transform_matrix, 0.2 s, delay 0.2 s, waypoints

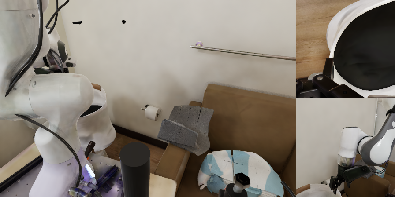R 357 299 106, 9 5 -99, 23 97 7, 87. Camera -261 -374 571, 81 27 -53, 32 -95 0
matrix: -0.968 0.232 0.090 0.357 0.238 0.970 0.054 0.299 -0.075 0.074 -0.994 0.106; gripper: 0.087

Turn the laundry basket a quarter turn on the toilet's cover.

matrix: -0.968 0.232 0.090 0.349 0.238 0.970 0.055 0.298 -0.074 0.075 -0.994 0.051; gripper: 0.088
